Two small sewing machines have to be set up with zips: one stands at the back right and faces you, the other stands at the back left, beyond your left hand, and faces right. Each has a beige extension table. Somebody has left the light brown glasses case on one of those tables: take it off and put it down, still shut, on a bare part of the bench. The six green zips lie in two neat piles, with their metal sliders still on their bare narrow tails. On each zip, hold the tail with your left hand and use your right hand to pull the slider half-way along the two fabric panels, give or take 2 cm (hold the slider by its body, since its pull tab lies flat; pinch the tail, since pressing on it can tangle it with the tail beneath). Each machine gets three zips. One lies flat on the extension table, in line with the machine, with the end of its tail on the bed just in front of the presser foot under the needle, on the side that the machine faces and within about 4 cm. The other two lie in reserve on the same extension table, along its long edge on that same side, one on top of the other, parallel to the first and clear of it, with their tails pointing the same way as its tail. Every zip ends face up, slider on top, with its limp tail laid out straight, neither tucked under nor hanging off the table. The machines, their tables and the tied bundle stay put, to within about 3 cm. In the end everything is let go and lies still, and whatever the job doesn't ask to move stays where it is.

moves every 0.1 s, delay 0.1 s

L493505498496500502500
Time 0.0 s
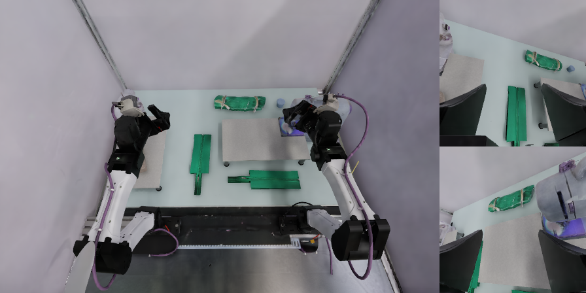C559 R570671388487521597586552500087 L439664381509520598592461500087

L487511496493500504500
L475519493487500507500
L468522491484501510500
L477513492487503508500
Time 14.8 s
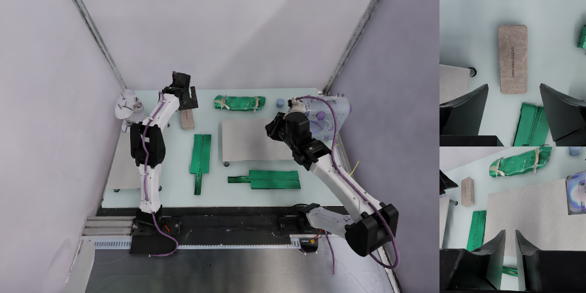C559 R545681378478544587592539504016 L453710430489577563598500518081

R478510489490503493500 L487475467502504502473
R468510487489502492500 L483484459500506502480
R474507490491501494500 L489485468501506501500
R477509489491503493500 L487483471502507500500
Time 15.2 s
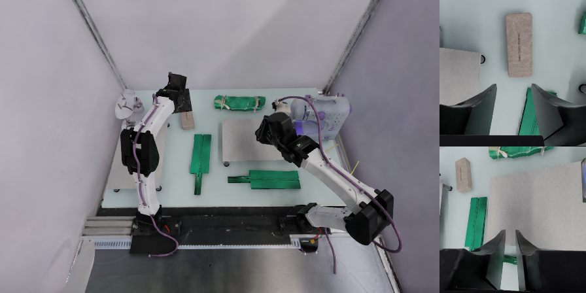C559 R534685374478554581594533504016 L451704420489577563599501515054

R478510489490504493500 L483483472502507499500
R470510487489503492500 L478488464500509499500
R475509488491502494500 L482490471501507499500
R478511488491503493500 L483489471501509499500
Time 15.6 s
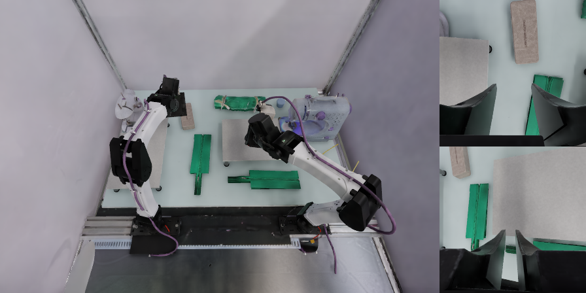C559 R524688371480563575596527503016 L446699411493577564599501510054

R478511487490504492500 L484491469500510500500
R469511486489503492500 L482496463499511500500
R475510487491502493500 L484496470499509500500
R479513486491503492500 L484496467499510500500
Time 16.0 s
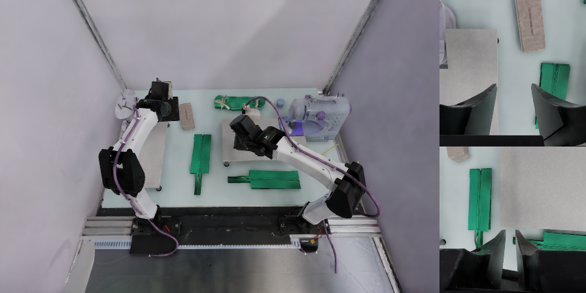C559 R514692367482572567597522502016 L441696403497577564600501504054

R480512486490504491500 L484497466498511500500
R470512485490503491500 L481503458496512500500
R477511487492502492500 L485502465496510500500
R480515485491503491500 L485502464497511499500
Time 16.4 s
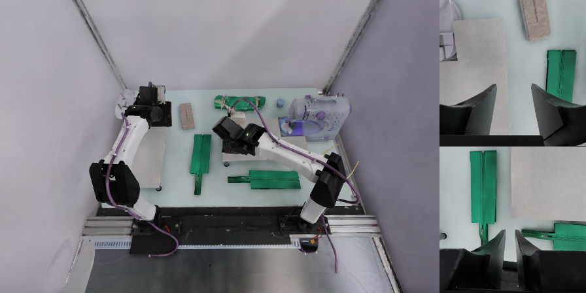C559 R503696363486579560599517501016 L435693395501577564600501497054

R481514484490503491500 L486503463496512499500
R471513483489503491500 L482507456495513499500
R478513483490502492500 L487506463495511500500
R480517480489502491500 L489505463496512499500
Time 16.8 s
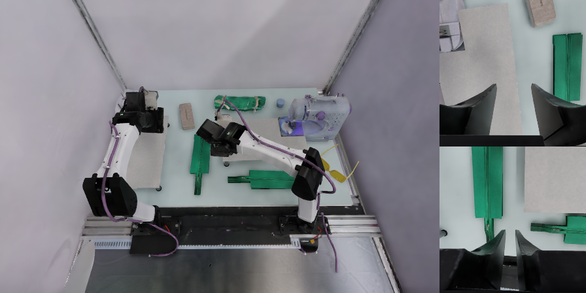C559 R493700361490584553599512499016 L428691386505577563600501490054

R481517479488502491500 L489507462495513499500
R472516478488502491500 L484509456494514499500
R479515479489501492500 L488509463495511499500
R484522477490501491500 L491507462495513499500
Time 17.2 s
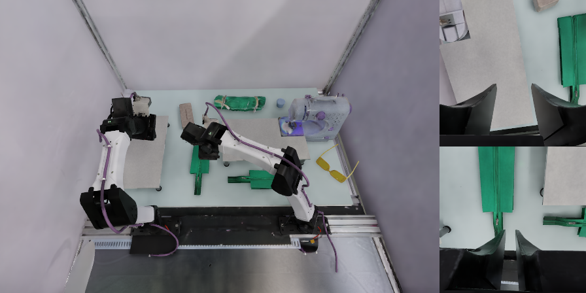C559 R483705357494589546600508498016 L422690377509579561599502483054

R488524477491502491500 L492509461495515498500
R481525479493502493500 L487510456494515498500
R485521481494502494500 L492510463494513498500
R493526482495501494500 L497510465495513497500
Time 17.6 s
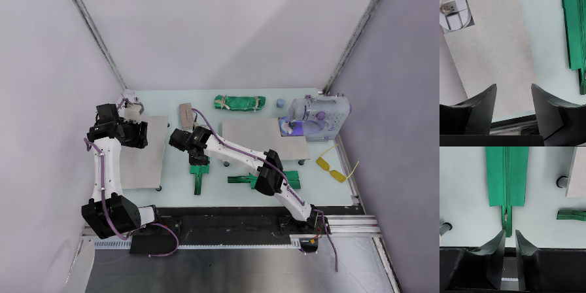C559 R475712353497592540600504498016 L415689367512580559597503476054

R500524486497502494500 L501510469495514497500
R501522491499502496500 L498509470496512496500
R499524492499502496500 L499507472497511497500
R499524493499501497500 L502506476497510496500
